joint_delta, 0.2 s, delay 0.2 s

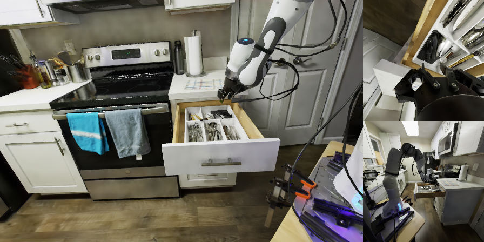R joints -17 21 -4 -129 -30 177 24, 612 -195 -31, 39 -21 -89, 25 96 -12, 54. Camera 59 607 321, 69 -58 -44, -67 -74 -7

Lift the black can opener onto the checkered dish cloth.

R467571541579532479479499
